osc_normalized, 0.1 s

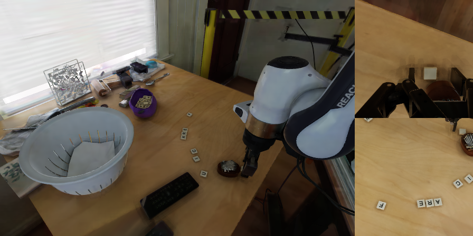R 360 51 17, 0 0 -100, 9 100 0, 54. Camera 478 464 516, 19 -75 -64, -97 -26 2

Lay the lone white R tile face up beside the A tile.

[-0.011, -0.003, -0.007, 0.000, 0.000, 0.000, 0.00]
